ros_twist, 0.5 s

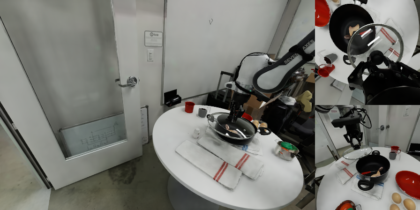R 576 23 212, 1 -1 -100, -69 73 -1, 46. Camera 344 731 605, 71 -53 -47, -59 -81 3

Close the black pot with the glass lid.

twist: {linear: {x: 0.012, y: -0.183, z: -0.029}, angular: {x: 0.01, y: 0.01, z: 0.12}}
gripper: {position: 0.005}
